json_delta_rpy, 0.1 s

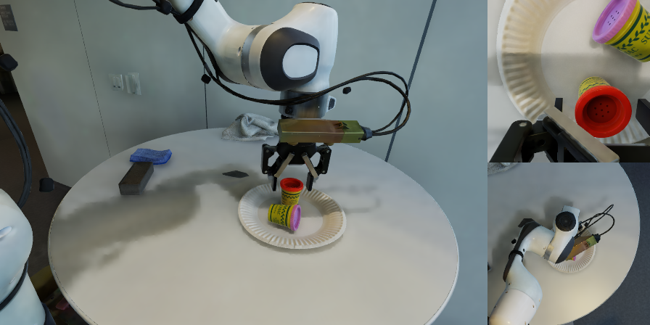R 436 -270 46, 1 1 -100, -45 89 0, 75. Camera -51 -359 339, 83 35 -43, 40 -92 2

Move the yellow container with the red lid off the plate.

{"arm": {"position": {"x": 0.3, "y": 0.3, "z": 0.2}, "rotation": {"roll": 0.1, "pitch": -0.2, "yaw": 0.0}, "grip": 0.81}}
